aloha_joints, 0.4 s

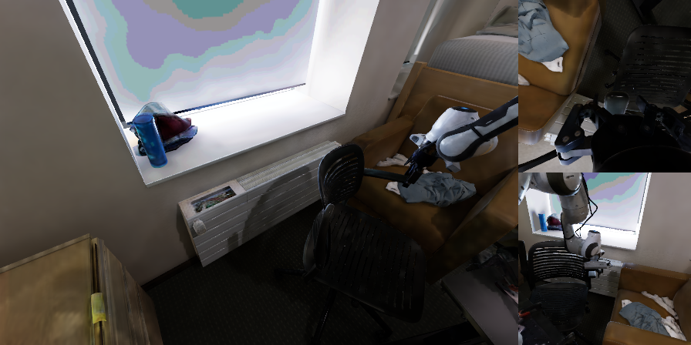R joints 2 39 7 -119 -4 162 -37, 572 108 -56, 5 6 -100, -72 70 1, 85. Camera 25 890 570, 74 -15 -66, -18 -98 2
[0.043, 0.686, 0.118, -2.084, -0.062, 2.829, -0.638, 0.97]

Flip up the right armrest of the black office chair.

[0.052, 0.698, 0.110, -2.066, -0.069, 2.821, -0.639, 0.29]
